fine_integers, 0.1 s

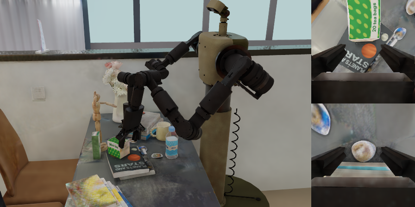R 464 -57 19, 2 5 -100, 89 -46 0, 76. L 489 213 125, 19 -18 -97, -71 -71 0, 76. Camera 492 1494 791, -10 -93 -34, -99 10 0
46411,-5688,1916,-26561,-16133,-727,7575,48948,21283,12458,27921,-11600,3696,7573

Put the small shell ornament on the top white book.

46457,-5739,1713,-26582,-16165,-738,7720,48774,21470,12103,27946,-11576,3636,7714
